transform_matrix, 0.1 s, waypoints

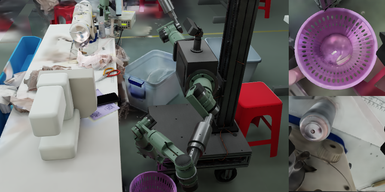R 472 -565 154, 10 2 -100, -40 92 -2, 75. L 241 386 -284, -28 -34 -90, -78 63 0, 75. Camera 406 1498 892, -9 -82 -56, -99 11 0
right matrix: -0.913 -0.396 0.097 0.472 -0.397 0.918 0.017 -0.565 -0.096 -0.023 -0.995 0.154; gripper: 0.075
left matrix: -0.560 -0.780 -0.281 0.241 -0.700 0.626 -0.344 0.386 0.444 0.004 -0.896 -0.284; gripper: 0.075

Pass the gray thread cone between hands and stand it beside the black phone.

right matrix: -0.924 -0.372 0.094 0.475 -0.372 0.928 0.018 -0.568 -0.094 -0.018 -0.995 0.151
left matrix: -0.560 -0.780 -0.278 0.241 -0.699 0.625 -0.347 0.386 0.445 0.000 -0.896 -0.284
